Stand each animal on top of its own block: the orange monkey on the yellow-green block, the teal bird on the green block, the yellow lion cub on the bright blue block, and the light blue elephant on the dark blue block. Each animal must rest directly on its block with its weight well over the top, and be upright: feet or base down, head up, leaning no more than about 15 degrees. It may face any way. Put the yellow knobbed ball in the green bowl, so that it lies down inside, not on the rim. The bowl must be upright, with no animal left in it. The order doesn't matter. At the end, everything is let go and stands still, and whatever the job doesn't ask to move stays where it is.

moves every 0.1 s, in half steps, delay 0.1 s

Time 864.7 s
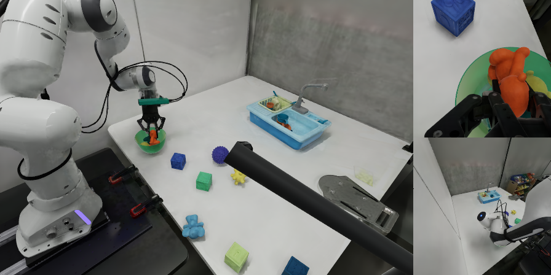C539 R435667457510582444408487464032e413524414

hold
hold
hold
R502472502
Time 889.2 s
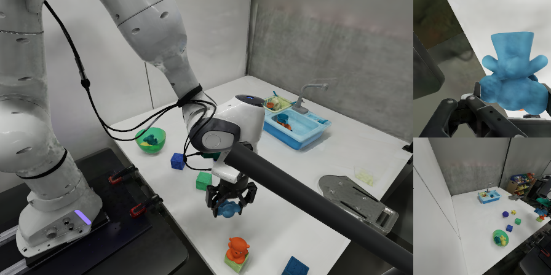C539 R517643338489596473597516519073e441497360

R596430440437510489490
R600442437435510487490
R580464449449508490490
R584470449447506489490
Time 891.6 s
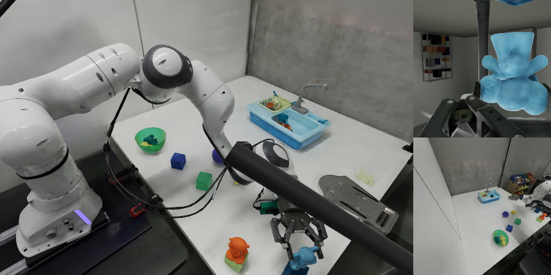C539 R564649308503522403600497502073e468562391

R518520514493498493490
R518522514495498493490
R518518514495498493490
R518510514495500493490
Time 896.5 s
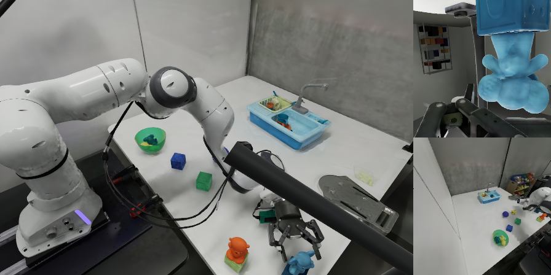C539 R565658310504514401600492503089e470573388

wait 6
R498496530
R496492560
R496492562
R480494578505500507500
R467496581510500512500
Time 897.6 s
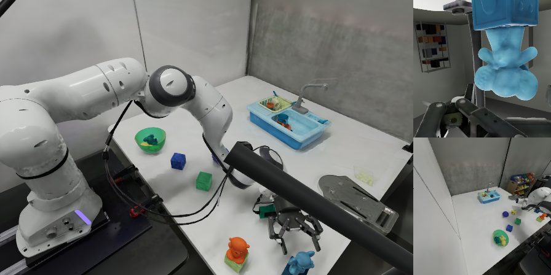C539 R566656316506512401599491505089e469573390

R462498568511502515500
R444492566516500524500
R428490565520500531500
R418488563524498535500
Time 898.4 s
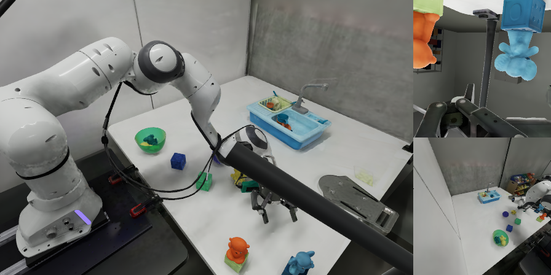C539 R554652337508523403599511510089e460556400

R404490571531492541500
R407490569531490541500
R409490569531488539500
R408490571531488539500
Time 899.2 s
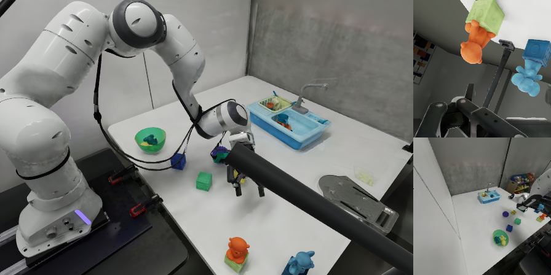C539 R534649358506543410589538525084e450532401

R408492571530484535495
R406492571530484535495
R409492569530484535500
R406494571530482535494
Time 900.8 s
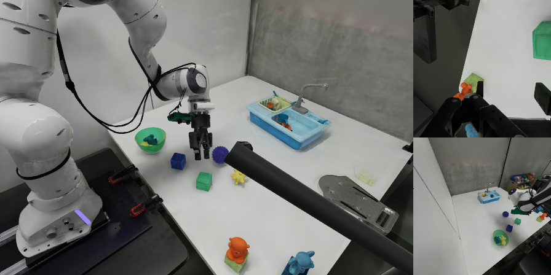C539 R495646398505576435545556570067e432505389

R413494568527472526500
R416494565526474524500
R413494566526474524500
R413494568526472522500
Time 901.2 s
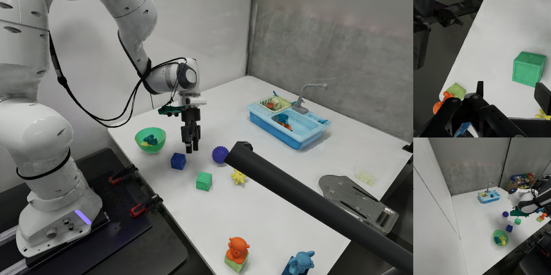C539 R484646410504583445527552581067e428501386

R415494567526472522500
R415494567526472522500
R413494566526472522500
R418496563527472520500
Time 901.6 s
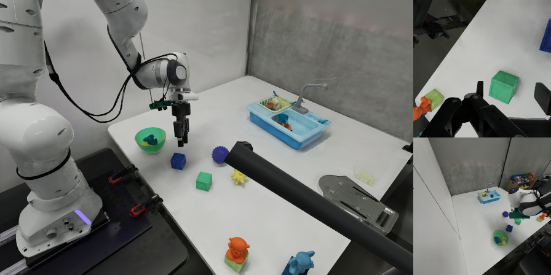C539 R475646419504588453513546588067e425499385

R418496565525470517500
R418496565525470517500
R418496563525470517500
R418498563525470515500
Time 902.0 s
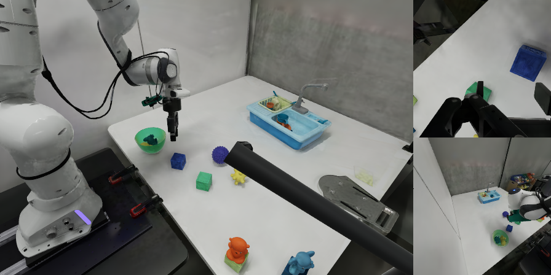C539 R465646430503593463497537593067e422498384

R420498563525470515500
R422498562524470513500
R420500563524470513500
R420500563524468511500
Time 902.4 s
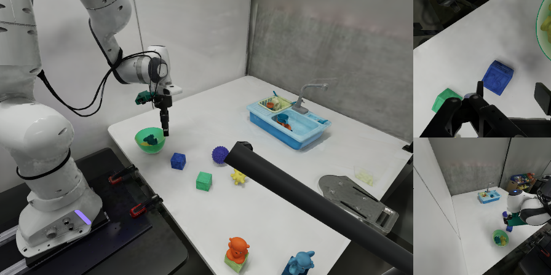C539 R454647441502597474479526594067e420497384

R422500562524470511500
R422500562525468509500
R425502560525468509500
R429502557523470509500
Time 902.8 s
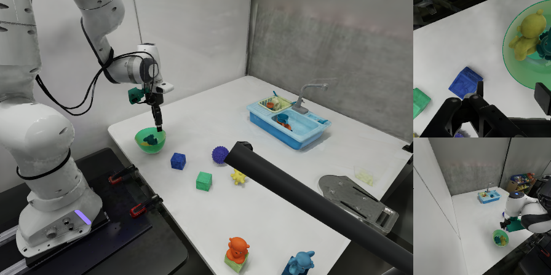C539 R445648451502599484466516593067e418497384

R445504540517478507500
R454504534515482507500
R459506531513484507500
R461508531513484507500
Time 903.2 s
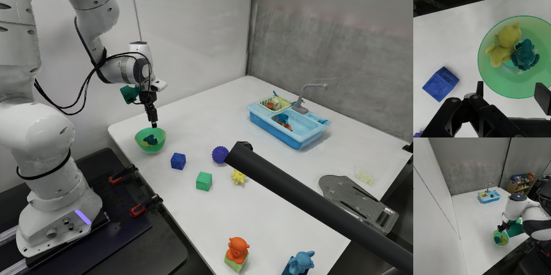C539 R437647458501600492454507588067e417497385

R464510527513486507500
R469510524511488506500
R472510519509490506500
R476510516509492506500
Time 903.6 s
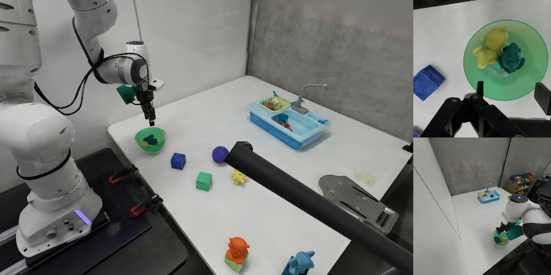C539 R433648461500600496449504586067e417497386

R476508516507492505500
R478508516507492505500
R478508516507494505500
R483506513507496505500
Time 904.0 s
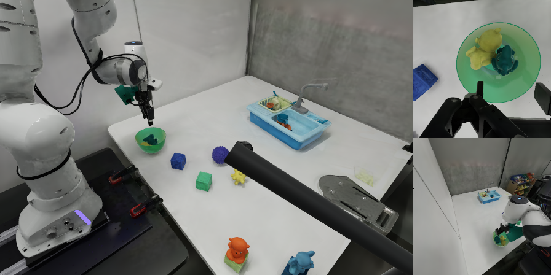C539 R431648463499600498445501584067e417498386

R488506510505498505500
R492506509505498505500
R493506507505498503500
R493506507
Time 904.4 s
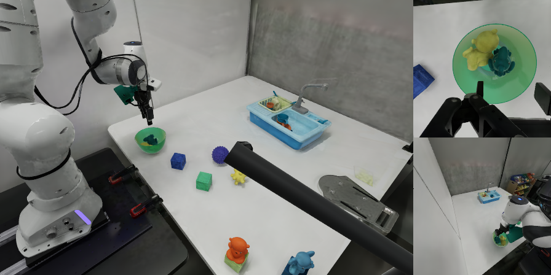C539 R430648464498600498445501583067e417498387

R493506505
R493506503
R496504499
R498502498
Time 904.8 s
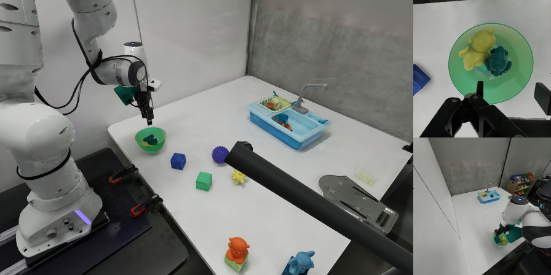C539 R429649465497600500444498583067e417498387

hold
hold
hold
hold
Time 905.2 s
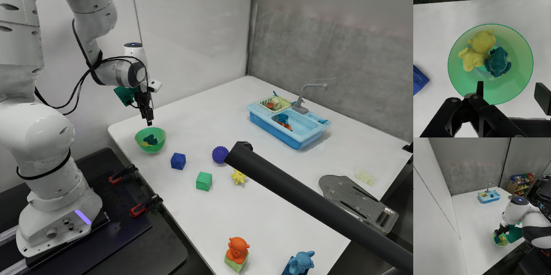C539 R429649465497600501444498583067e417498387

hold
R499528496504502499489
R498556491511504498489
R498564489511504498491
R500582488507504497500
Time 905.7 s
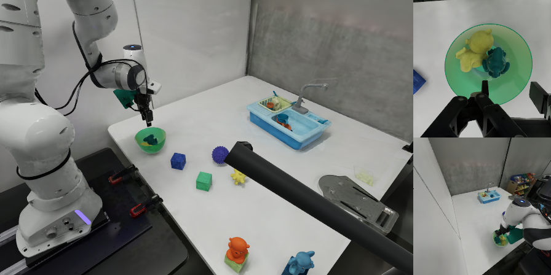C539 R428653464497600505445494583056e418500390

R503586495505502497500
R504574503
R503568507
R502560513
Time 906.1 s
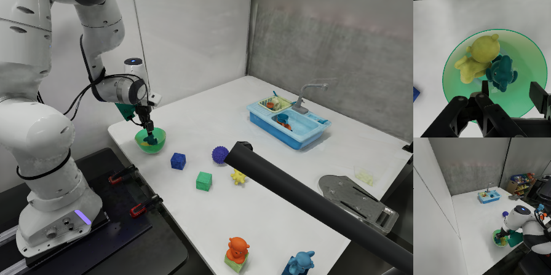C539 R428662462496600508445492583056e421505395

R505552517
R505546517
R505540517
R505534515
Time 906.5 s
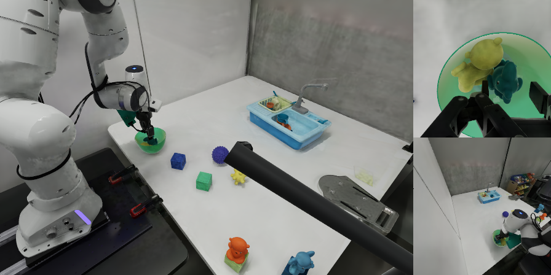C539 R428669463496600508445491583056e422509400

R505532513
R507530514
R505530513
R505530513
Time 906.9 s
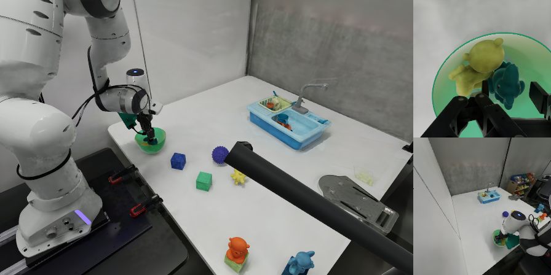C539 R428672463496600508445491583056e422512402

R506524511
R506520511
R506514509
R506510509
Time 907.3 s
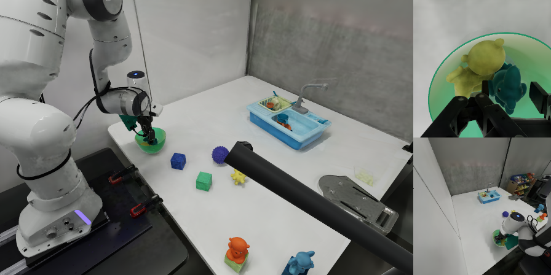C539 R428674463496600508445491583056e423513404

R506508509
R506508509
R505508507
R501508504
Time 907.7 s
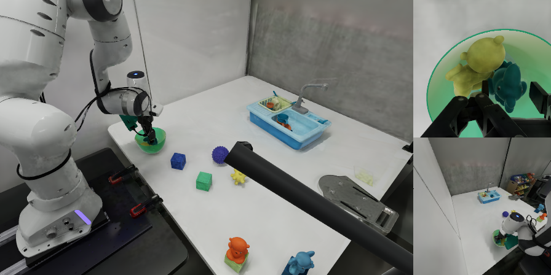C539 R428675464498600508445492583056e422514404

R502506502
hold
hold
hold
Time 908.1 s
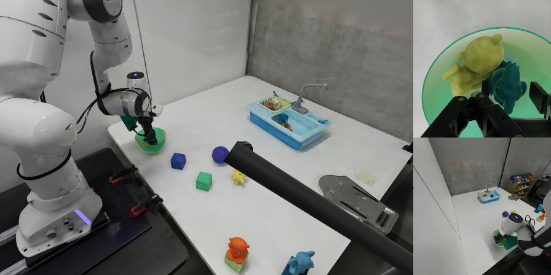C539 R428676465498600508445493583056e422515405

hold
R498498498
R498498498
R498498498
R498498498
R498498498
R498498498500500500460
R498498498500500500460
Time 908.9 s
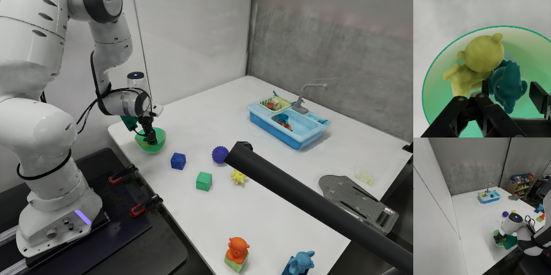C539 R429676465498600508445493584054e422515405

R498498498500500500460
R498498498500500500460
R498498498500500500466
R498498498500500500474
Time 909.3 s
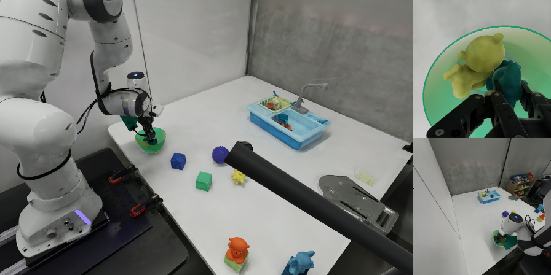C539 R429676465498600508445493584027e422515405

R498498498500500500474
R498498498500500500474
R498498498
R498498498
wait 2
R498466498
R500438498
R500408498
R501390496
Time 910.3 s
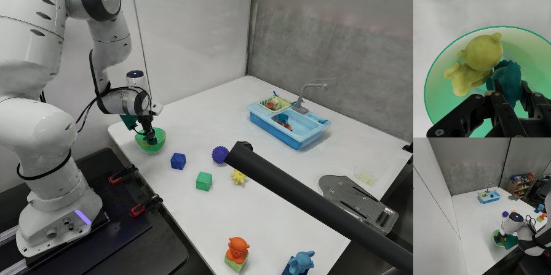C539 R428672465499600508445493583027e421511402

R504382493
R504382489
R522396470498504502490
R538410455
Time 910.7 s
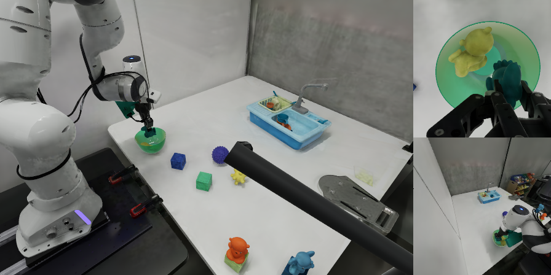C539 R429656466499600508446493584027e419502392

R555432438496504501490
R567450430496502501490
R569462428496502501490
R567470430496502501490
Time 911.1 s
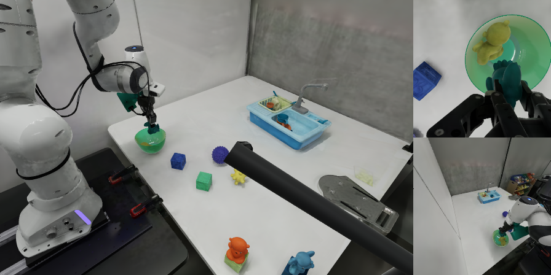C539 R437649458500600506449495586027e419496383

R567472432
R566474434498502502490
R568476434498502502490
R571478433496502501490
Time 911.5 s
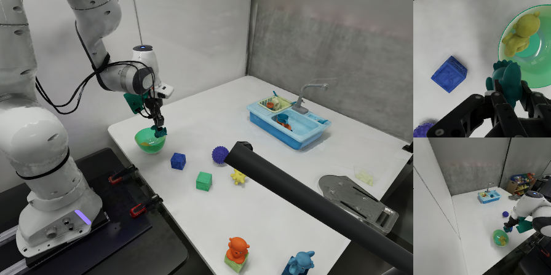C539 R447646448501600504451497587027e420493376

R573482433
R575484433498502502490
R575488433498502500490
R575490433
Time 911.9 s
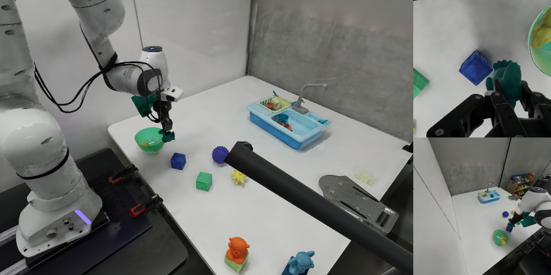C539 R459645436501600501454500589027e421492372

R574492435498500500490
R576494436498500500490
R576496436496500499490
R578500434496500499490
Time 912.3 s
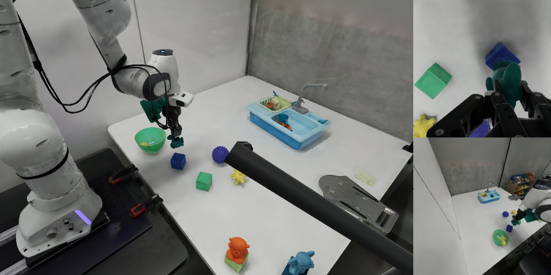C539 R470645426502600500457501590027e423491369

R578502434496500499490
R580506435
R580512435496498499490
R582520437496498499490
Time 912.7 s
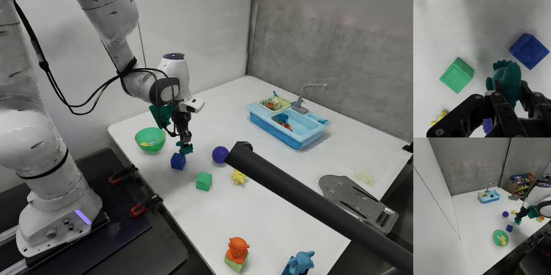C539 R479645417503600498460503591027e425491367

R584526439496498499490
R584534446496498499490
R580538455e552528527
R575540464498498500490e551530529
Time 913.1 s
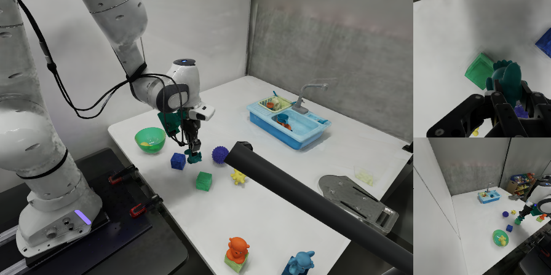C539 R489647406503600495462506592026e429493366

R564538476
R548540493
R536542505
R529542510
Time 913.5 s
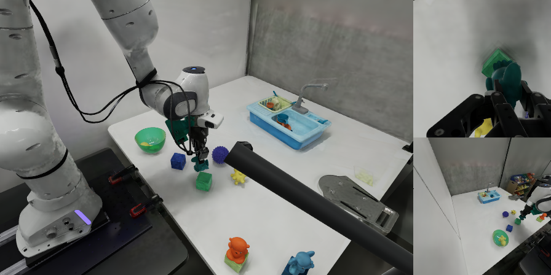C539 R494651401503600493463507592026e433495368

R527540509
R527536509
R527534507
R527532507
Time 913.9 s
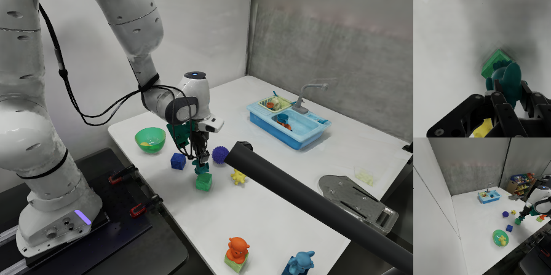C539 R494655401503600493462507592026e436497370

R527530506
R527526506
R525520505
R525516507
